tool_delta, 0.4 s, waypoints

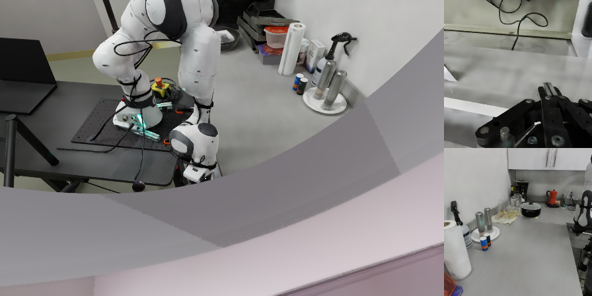R -96 861 446, -15 96 -23, 94 21 26, 0. Camera 795, 0 77 64, 100 0 0

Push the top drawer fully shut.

R432504543502465503499
